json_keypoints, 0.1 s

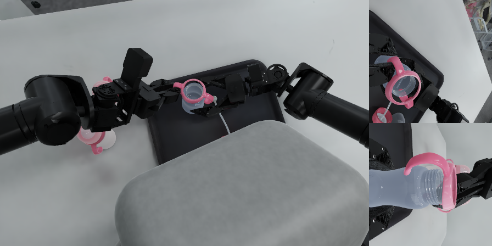R 348 -28 51, 0 97 -26, 100 0 1, 58. L 371 10 128, 31 -64 -70, -77 -60 21, 10. Camera 148 25 826, 17 -3 -98, -17 -99 0
{"right": {"points": [347.4, -143.7, 82.3, 308.4, -27.8, 51.1, 386.9, -27.7, 51.8]}, "left": {"points": [333.6, 87.9, 212.3, 359.2, 1.6, 131.5, 382.3, 19.4, 125.3]}}

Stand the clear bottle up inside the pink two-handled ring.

{"right": {"points": [345.6, -144.6, 79.6, 326.2, -29.0, 47.6, 364.7, -28.9, 47.7]}, "left": {"points": [332.7, 88.6, 209.0, 362.0, 5.3, 127.2, 377.4, 17.3, 122.9]}}
